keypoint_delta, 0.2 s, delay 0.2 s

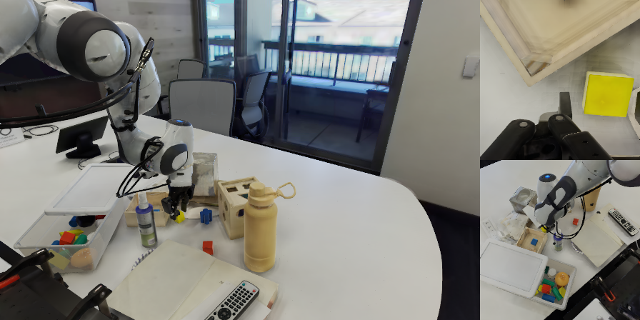R -218 610 836, -13 99 7, 53 1 85, 52. Camera 648, 0 44 90, 100 1 0

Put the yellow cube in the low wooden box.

R499505503502501496507500503
